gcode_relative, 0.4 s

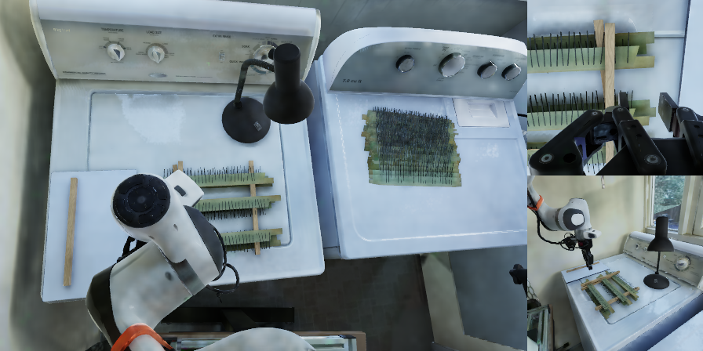R 351 283 111, 0 -1 -100, -7 100 -1, 35. Camera 278 222 875, 26 -20 -95, 2 -98 21

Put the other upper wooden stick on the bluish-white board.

G91 G1 X-0.2 Y-14.4 Z0.5 A-0.2 B-0.1 C0.2 S35.6
